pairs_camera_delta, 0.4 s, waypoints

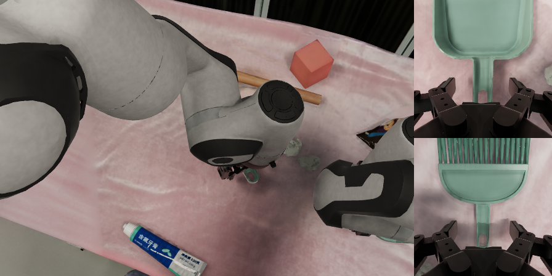R 312 150 849, 1 48 88, -10 87 -48, 76. L 88 65 874, -6 36 93, 92 -35 19, 76. Camera 840, 0 -48 -88

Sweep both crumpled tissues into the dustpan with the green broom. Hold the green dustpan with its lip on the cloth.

R: rotation rx=+0.0 ry=+0.1 rz=+0.1 grip=-40 | L: grip=-40
